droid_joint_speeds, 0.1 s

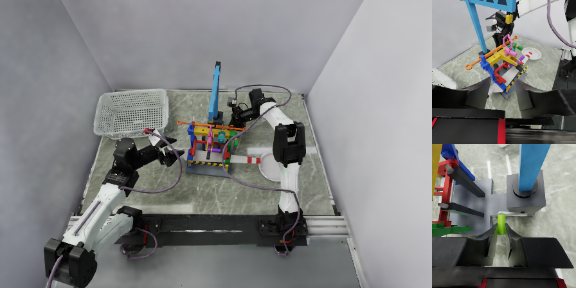R joints 11 133 109 -49 -58 -56, 452 -90 84, -1 86 -51, 97 -11 -21, 17. L joints -15 47 31 8 40 5, 256 129 239, 57 -82 -11, -82 -57 1, 61. Camera -150 -2 952, 50 -2 -86, 0 -100 2

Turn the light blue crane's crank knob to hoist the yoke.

[-0.02, 0.06, 0.01, 0.02, -0.02, -0.02, 1.00, 0.00, 0.00, 0.00, 0.00, 0.00, 0.00, 0.31]
